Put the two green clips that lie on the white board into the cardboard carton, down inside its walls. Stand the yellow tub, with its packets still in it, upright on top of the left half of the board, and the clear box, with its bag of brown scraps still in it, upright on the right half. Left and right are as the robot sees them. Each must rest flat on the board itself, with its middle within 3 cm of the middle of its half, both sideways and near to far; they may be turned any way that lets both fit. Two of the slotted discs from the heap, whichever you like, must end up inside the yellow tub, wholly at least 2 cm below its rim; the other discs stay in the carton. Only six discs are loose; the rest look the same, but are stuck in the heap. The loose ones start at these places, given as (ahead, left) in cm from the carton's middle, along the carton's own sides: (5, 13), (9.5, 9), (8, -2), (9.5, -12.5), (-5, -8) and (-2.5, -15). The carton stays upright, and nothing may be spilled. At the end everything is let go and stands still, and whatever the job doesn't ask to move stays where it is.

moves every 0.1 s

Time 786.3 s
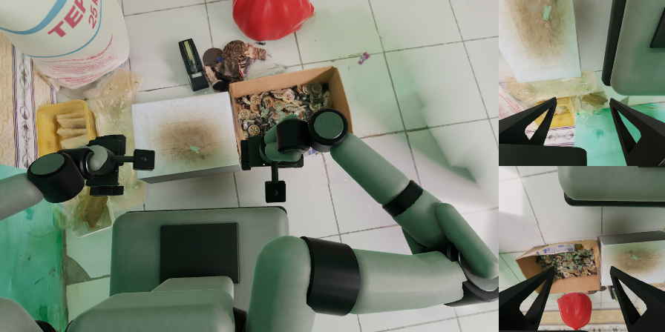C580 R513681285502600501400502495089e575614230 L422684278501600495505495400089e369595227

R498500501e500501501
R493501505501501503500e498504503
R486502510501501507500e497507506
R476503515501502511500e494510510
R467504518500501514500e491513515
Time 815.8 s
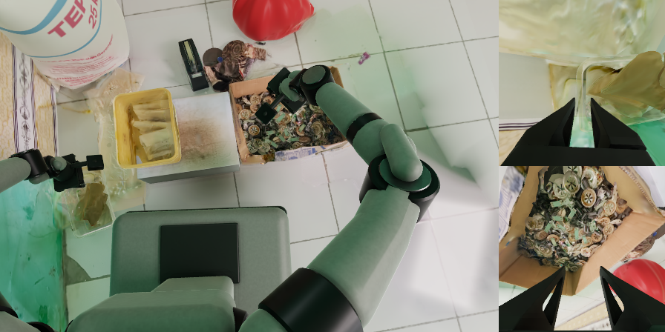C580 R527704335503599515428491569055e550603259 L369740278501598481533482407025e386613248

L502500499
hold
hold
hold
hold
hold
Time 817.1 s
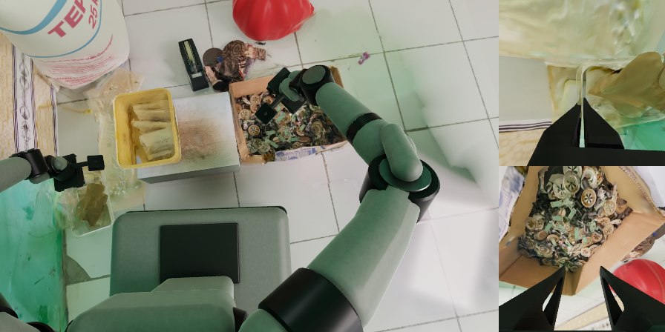C580 R527704335503599515428491569055e550603259 L370740278501598480531481407002e386611248

L500488500
L499468502
L495452502
L494443513502497501499
L495443521502497501499
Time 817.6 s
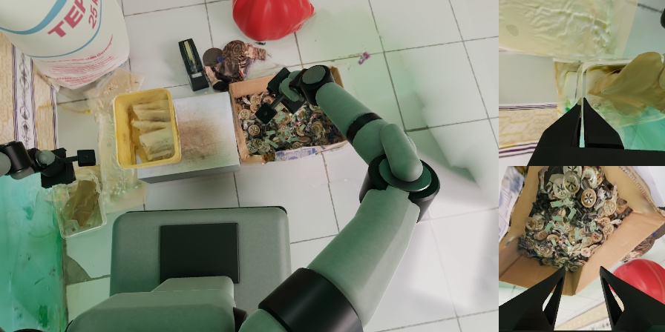C580 R527704335503599515428491569055e550603259 L371721280502598480530480407002e383597244

L499444525
L501445528
L501446530e500473489
L502447529e500476490
L501447528
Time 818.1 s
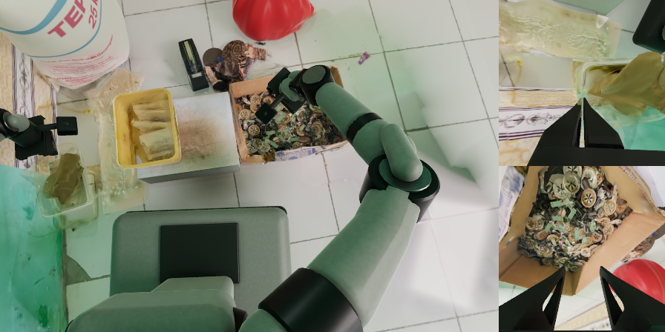C580 R527704335503599515428491569055e550603259 L372695293503598479530480407002e384582240

L500446528
L502445532
L501445533
L500467520
L498488508
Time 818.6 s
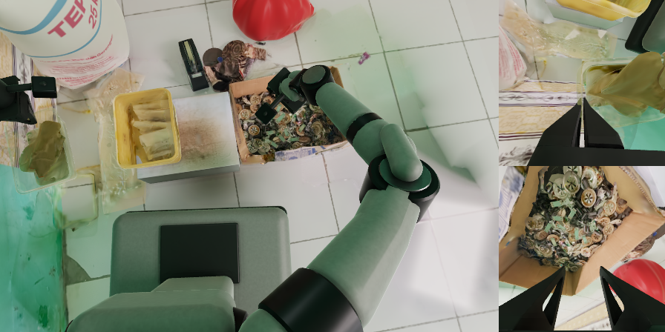C580 R527704335503599515428491569055e550603259 L374672305502598482530482406002e388574239

L497501500
L497502499
L496501499
L496501499
L497501499
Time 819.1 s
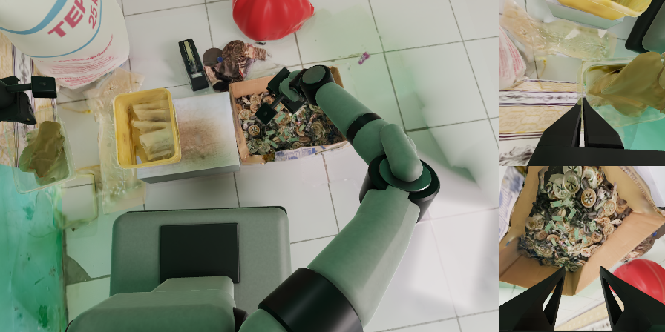C580 R527704335503599515428491569055e550603259 L373672305502598481531481407002e388574240

hold
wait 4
L505500505500501501499e503501504
L520502517499504503499e510505514
L544504532498508505499e519511527
L574506543498511505499e530517538
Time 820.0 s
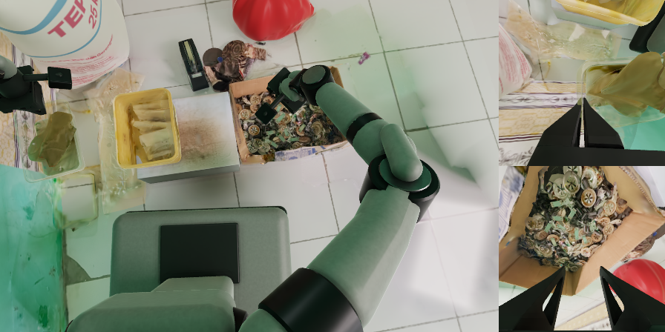C580 R527704335503599515428491569055e550603259 L382673314494598480528482406002e393577247

L595509545499512504499e539523542
L610511540499510502499e545527541
L620510530500508500499e550530537
L624507518500506497499e551529530
L618503507500503494499e549527522
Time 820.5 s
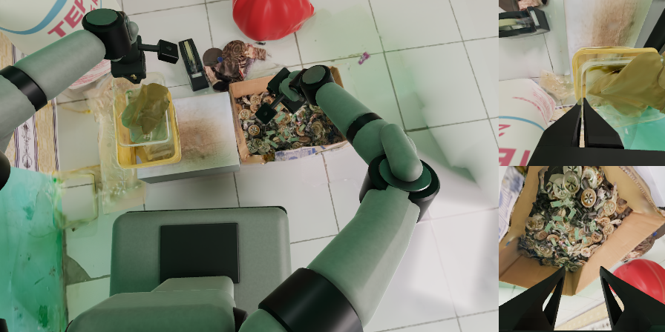C580 R527704335503599515428491569055e550603259 L437675333490598482517483403002e414590265

L602500498499501493499e543522515
L577499493498500493499e533516509
L546499494499500495499e520510504
L517499498e507504501
L503499500
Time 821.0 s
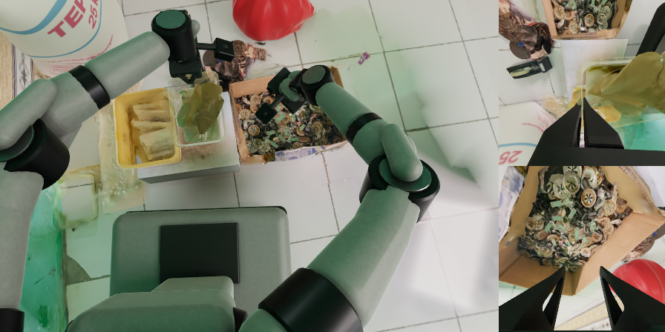C580 R527704335503599515428491569055e550603259 L464675333498598481515482403002e427596270

hold
hold
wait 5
L501509504e503507501
L502534510502500499499e509526504
L502566510e516545504
